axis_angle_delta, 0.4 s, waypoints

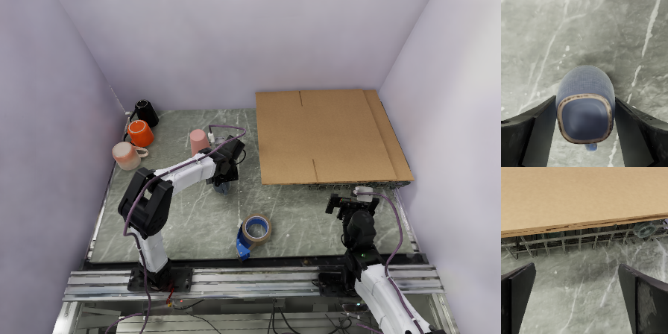R 263 -308 113, 98 -14 -14, -13 -99 5, 92. L 356 134 67, 51 16 -84, 22 -97 -5, 62. Camera -178 9 956, 55 2 -83, 3 -100 0

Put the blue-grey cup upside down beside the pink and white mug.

left position: 1.9 5.4 3.8; rotation: -0.07 -0.29 0.95 6.4; gripper: 2.1
